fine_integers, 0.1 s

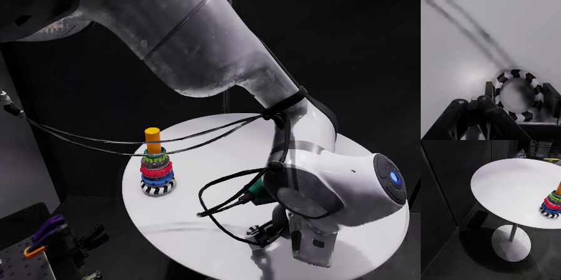R 537 -264 14, 5 57 -82, 100 -9 0, 61. Camera 178 -483 491, 60 64 -48, 73 -69 -1
53652,-26374,1370,-19658,-17939,-6163,6097

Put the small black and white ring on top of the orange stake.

53584,-26248,1520,-19591,-17986,-6146,4596
